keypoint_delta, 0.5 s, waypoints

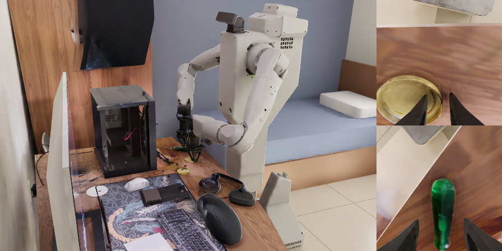R -21 839 1992, 1 100 0, -34 0 -94, 48. L 35 873 1848, -1 100 -1, 53 0 -85, 24. Camera 883, 0 34 94, 100 0 0

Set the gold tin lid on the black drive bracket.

R492434548507500530486500470 L500502500488500521514500480
